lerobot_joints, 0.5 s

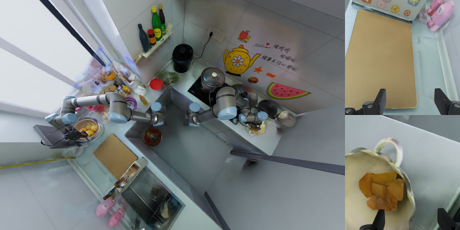R joints -181 -110 -109 -31 87 102, -158 -839 102, -8 -32 -94, 23 92 -33, 75. L joints -172 -56 56 -79 308 -145, -398 844 293, -61 -25 -75, -72 57 39, 71. Camera -372 -5 1201, 27 3 -96, 2 -100 -3
{"right_j1.pos": -180.8, "right_j2.pos": -109.6, "right_j3.pos": -109.1, "right_j4.pos": -31.4, "right_j5.pos": 87.0, "right_j6.pos": 102.4, "right_grip.pos": 86, "left_j1.pos": -171.7, "left_j2.pos": -55.8, "left_j3.pos": 56.1, "left_j4.pos": -78.7, "left_j5.pos": 308.4, "left_j6.pos": -144.9, "left_grip.pos": 82}

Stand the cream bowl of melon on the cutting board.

{"right_j1.pos": -181.1, "right_j2.pos": -112.4, "right_j3.pos": -109.1, "right_j4.pos": -29.1, "right_j5.pos": 87.0, "right_j6.pos": 102.3, "right_grip.pos": 53, "left_j1.pos": -171.7, "left_j2.pos": -55.8, "left_j3.pos": 56.1, "left_j4.pos": -78.7, "left_j5.pos": 308.4, "left_j6.pos": -144.9, "left_grip.pos": 82}
